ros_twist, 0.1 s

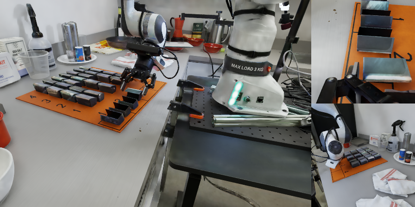R 367 18 29, 5 79 -61, 100 -4 3, 88. Camera 94 594 350, 25 -83 -50, -95 -32 5

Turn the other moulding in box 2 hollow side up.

twist: {linear: {x: 0.002, y: 0.001, z: 0.007}, angular: {x: -0.69, y: 0.05, z: 0.00}}
gripper: {position: 0.088}
